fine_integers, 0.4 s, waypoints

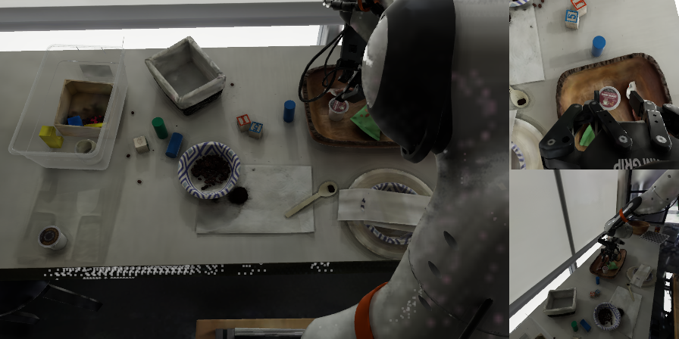R 592 -34 134, 14 36 -92, 98 -20 7, 51. Camera -2 171 870, 46 0 -89, -1 -100 -1
59228,-3405,13373,-22393,-18442,-5092,5082

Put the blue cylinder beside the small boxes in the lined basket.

60454,6104,11797,-22707,-21225,-981,5066
